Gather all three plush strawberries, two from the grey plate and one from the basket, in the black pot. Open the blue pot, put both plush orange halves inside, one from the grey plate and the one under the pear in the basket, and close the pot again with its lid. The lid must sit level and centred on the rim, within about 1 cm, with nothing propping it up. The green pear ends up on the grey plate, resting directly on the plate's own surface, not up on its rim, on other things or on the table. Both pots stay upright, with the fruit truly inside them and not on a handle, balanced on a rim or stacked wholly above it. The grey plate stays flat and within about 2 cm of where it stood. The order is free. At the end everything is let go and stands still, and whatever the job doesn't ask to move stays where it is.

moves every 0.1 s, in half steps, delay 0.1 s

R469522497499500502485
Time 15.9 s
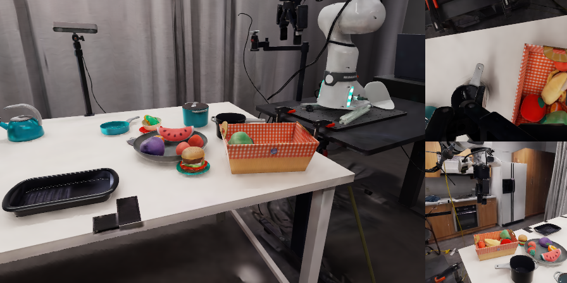C522 R557514474509599511520509402087e640412538

R439544495497500503485
R390576493495498503486
R356600495495498503500
R334614494496496502500
R323622491496496502500
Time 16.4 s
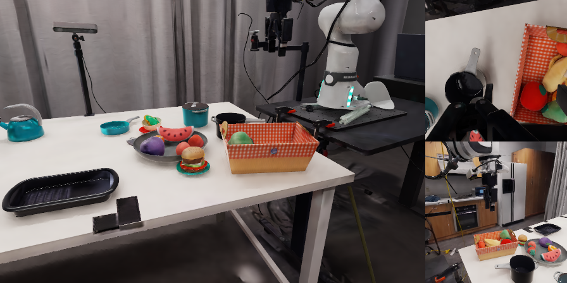C522 R542525473505600507519506402072e627412532

R320622485496494502500
R320622482496494502500
R321620481495494503500
R320620480495494503500
R320620482495494503500
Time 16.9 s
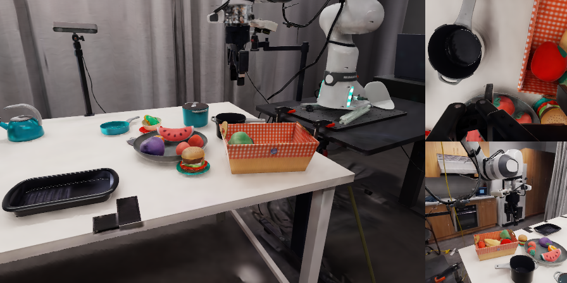C522 R512547471503600503521503402072e597419522

R320620482496496505500
R341604485496496505500
R364588486496496505500
R408556490497496503500
R443530493
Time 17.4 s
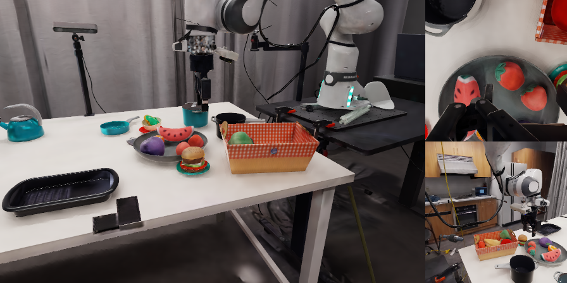C522 R489564469501600500521500402072e576432516

R469510497
R482498500
R487496502
R490498505
R495500506
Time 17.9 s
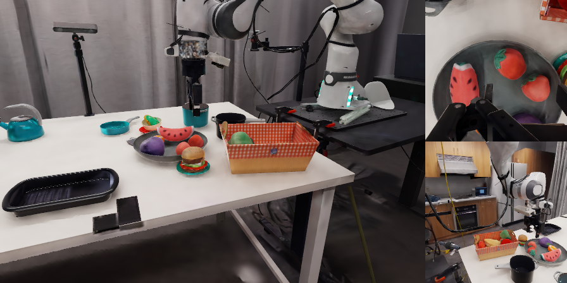C522 R484566467500600499522499402072e572436515

R498502506
R499504504
R499504504
hold
hold
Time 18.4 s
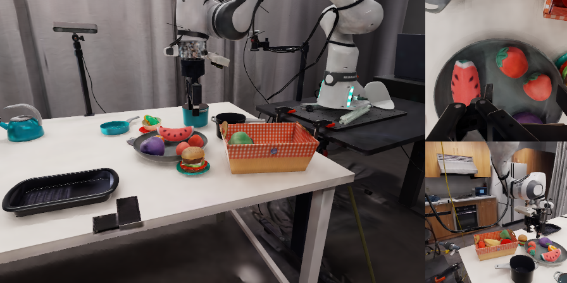C522 R484566468500600500523500403072e572437516

hold
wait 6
R505526507489500498500
R507552516475500495500
R510590513473500495500
R508618509474502496500
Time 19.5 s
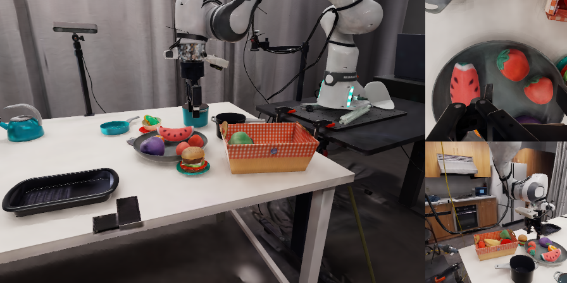C522 R484569469502600496524496403072e570438517

R508618497483502498500
R510606479487504500500
R506582471490504502500
R499562470492504503500
R493536478493504505500
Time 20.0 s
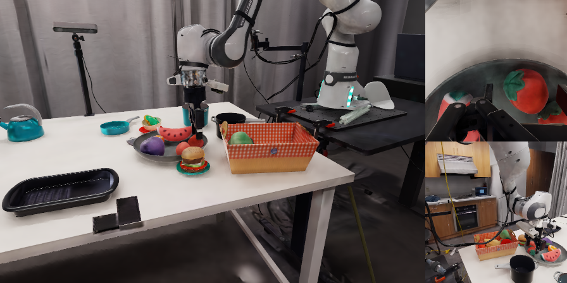C522 R486589471505599490524489404072e562447519

R492518482495504503500
R492506485495504503500
R492500485495504503500
R495500488495502503500
R496502489495502503500
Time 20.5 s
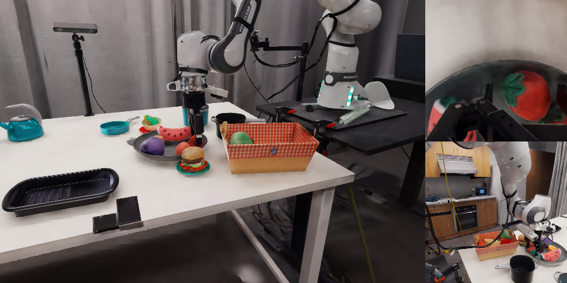C522 R486592470505599489524488404072e560450518

R498502490497502503460
R500504494497502503460
R501504496499502502460
R502502501500500500460
R502502504502500501460
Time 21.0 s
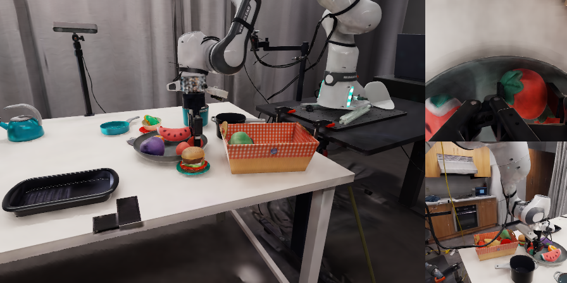C522 R485593468503599486523486404046e560450518

R502500507502500501460
R505468510503500500460
R510434513504500501460
R522384524507500501490
R538342535510498501490
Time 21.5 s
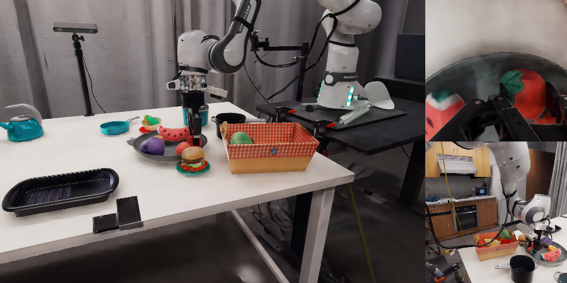C522 R484590468502599486523486404043e562448518

R575336567514498499490
R604346594517500499490
R634396623517500499490
R654442640517502499490
R663480648517500499490
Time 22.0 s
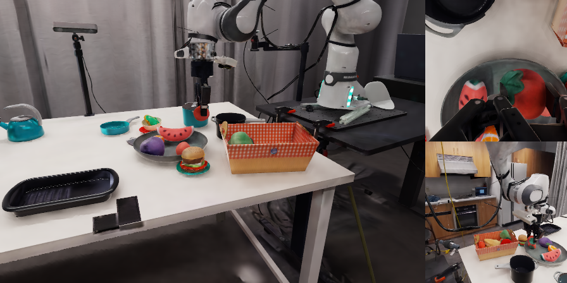C522 R495567480501600493524493403043e578430523

R656500647514498502490
R632502626511498502490
R607498605510496503490
R569488567507496504490
R538482538506496505490
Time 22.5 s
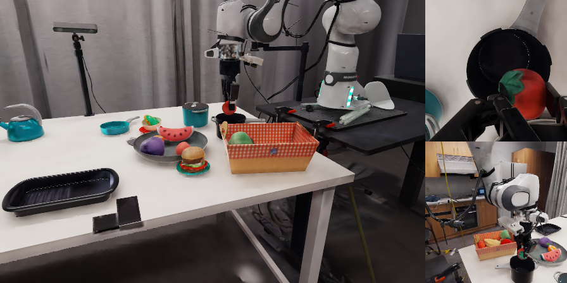C522 R516570500502600498523497403043e589421527

R517480520505496504490
R507482514505496504490
R502484513505496504490
R502486513505496504490
R504488511
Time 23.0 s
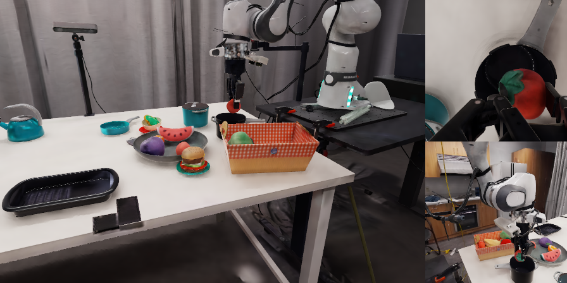C522 R519569502501600499525499403043e593419528

R503490508
R503494503
hold
R501500496
R500502497
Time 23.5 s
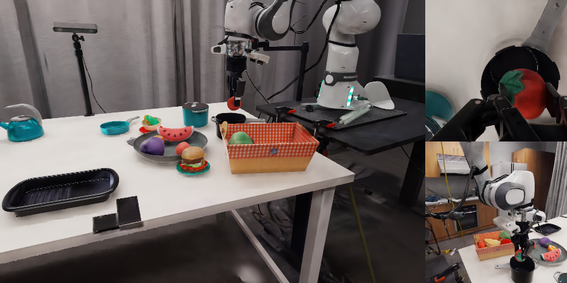C522 R520567504500600501525501403043e595418529

hold
hold
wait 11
R500530497
R503558497
R503582497
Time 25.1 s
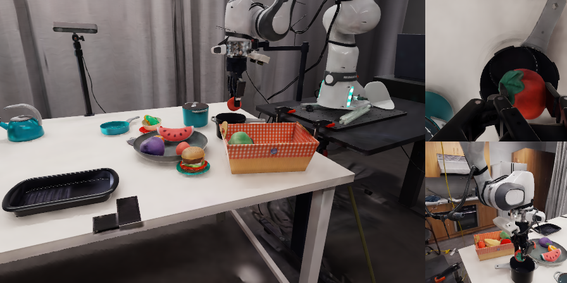C522 R520569503499600500525500403043e592419529

R503594500
R499588502
R495576503
R489548501
R487526500
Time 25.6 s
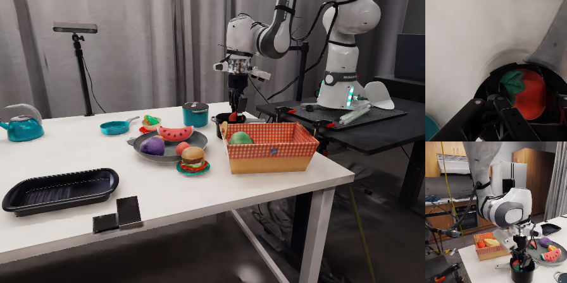C522 R522583503500600499525499403043e583425527

R486508498
R487500500
R489498501502500501515
R490500502503500500515
R493466502503500500515
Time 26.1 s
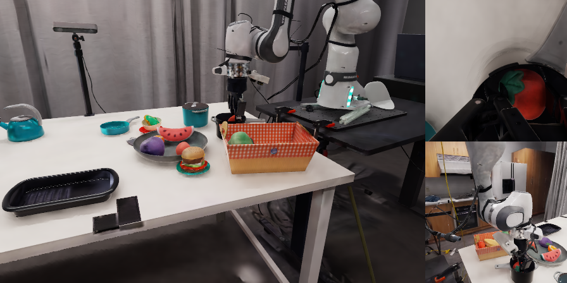C522 R520585503500600499525499403048e581426527

R496432502503500500509
R488390514501494498479
R481354528501488498479
R461364551500462497482
R446390569498438496492
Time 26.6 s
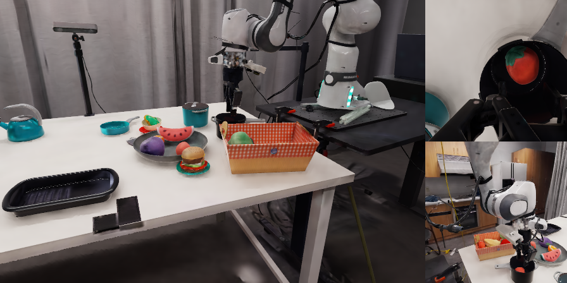C522 R515573504498600501529502404041e587422528

R430430588498420496500
R416464594498412493500
R409482593497408492500
R401490591497408492500
R395494586497406492500
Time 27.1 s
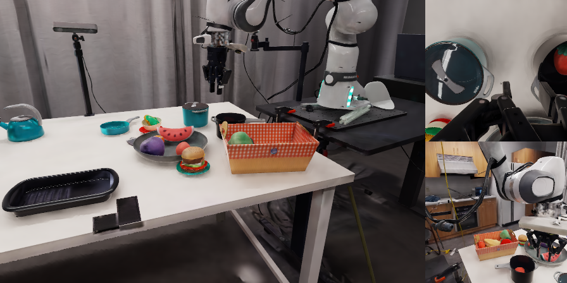C522 R500560523497600502571504430036e591420535

R391496583497406492500
R406498567497420492500
R421500556495432493500
R451504529495456493500
R474504509497472495500
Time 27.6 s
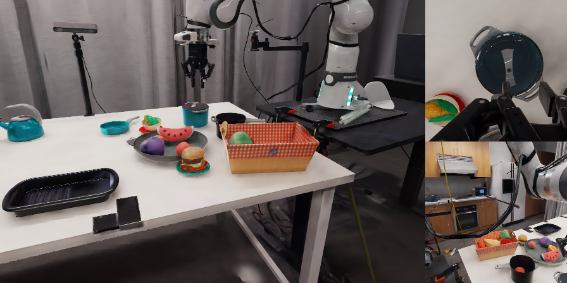C522 R483558539498600502596503471036e581425540

R491504495497484495500
R501502490497490495500
R502500491495492496500
R504498495495494496500
R503498497497496497500
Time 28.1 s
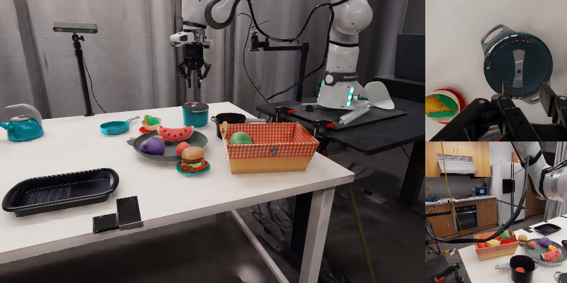C522 R481559539499600501598501479036e579427542

hold
hold
hold
hold
hold
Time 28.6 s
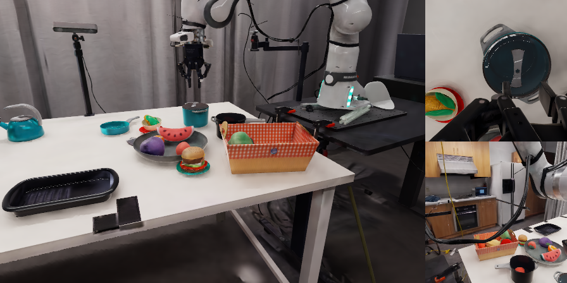C522 R481559539500600501598500480036e578428543

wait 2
R504530501498502499500
R509560502498506499500
R509584502
R503596503
R497588503499504504500
R493576505500504506500
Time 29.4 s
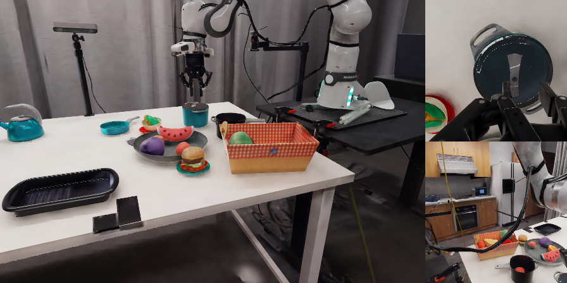C522 R483571539503600499598497480036e574431544

R492546506503504505500
R489522506503502505500
R489506506505502507500
R491502508505502507500
R492504506506502505500
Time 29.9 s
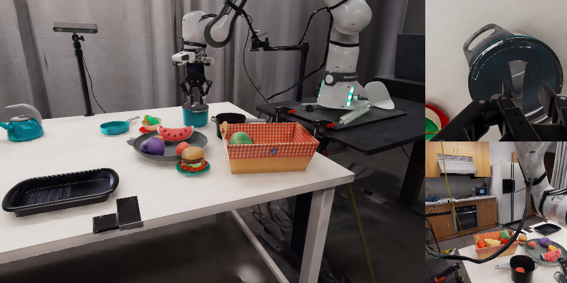C522 R483576538502600498598497479036e570434544

R493504508506502505500
R496504505505502504464
R499504502503500503464
R503502500502500501466
R504504501502500501476
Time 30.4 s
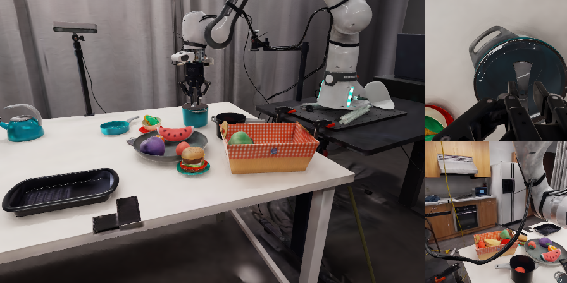C522 R481576539500600499598500478014e570435544

R507504501501500498486
R507504501501500498489
R507472501501500498489
R506440502500500500489
R539422507500490500490
R577410511500482497490
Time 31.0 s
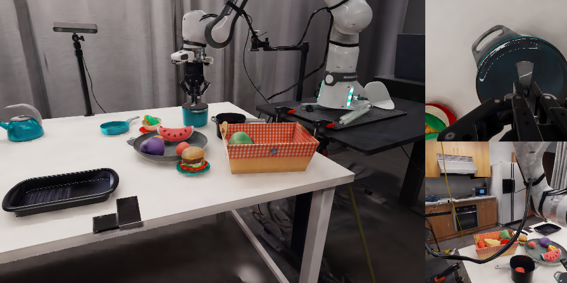C522 R480574539499600500598501479012e571433544

R639428516500466494490
R685450521500456494490
R712474524498448496490
R719488524497446500490
R679530516497444500490
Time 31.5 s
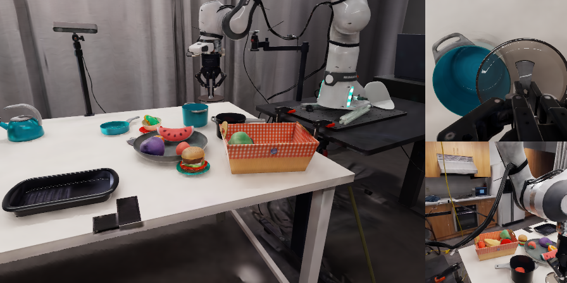C522 R501568543501600501600499501012e584424543

R634566512496446502490
R580598505496448502490
R539622504497452500490
R512612505497462500490
R499598504498474499490
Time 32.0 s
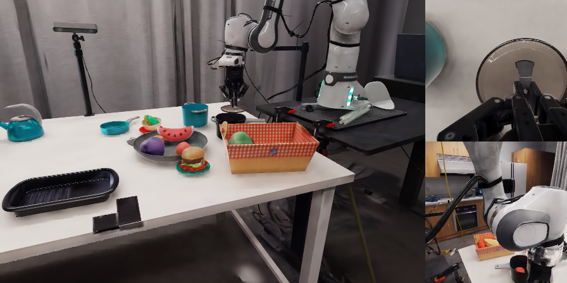C522 R523582544500600500595500531012e586423545

R489574504498484499490
R482556503500490500490
R479532503502492501490
R482516506502494501490
R485504505
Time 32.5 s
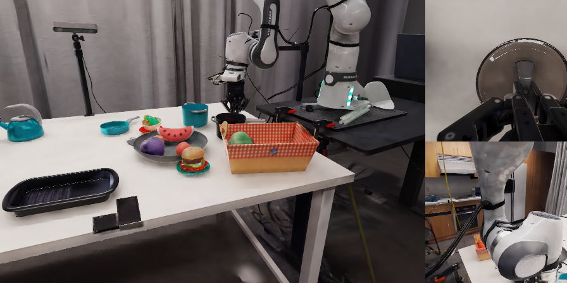C522 R524595544501600500592500538012e574431547

R486498507
R488498505
R489498506
R490498505
R496500505
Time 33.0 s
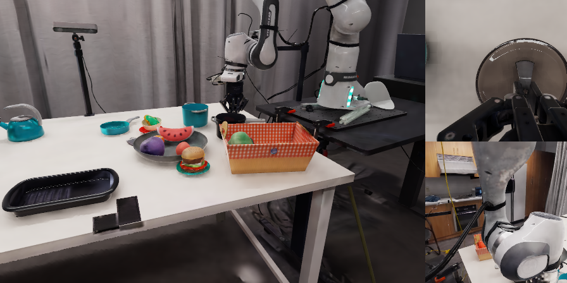C522 R522595544500600500592500539012e573432547

hold
hold
hold
hold
R503498503498500499525
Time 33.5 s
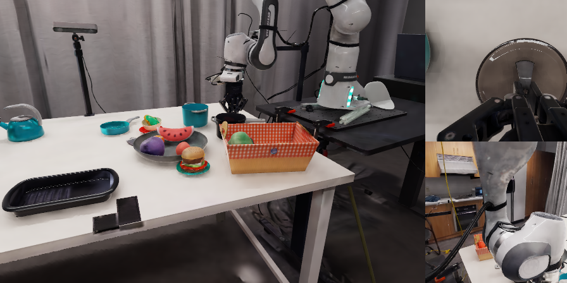C522 R521595544500600500592500540012e573432547

R503498503498500499525
R502462501498500499525
R501428498500500500515
R498372496500502500506
R500326494
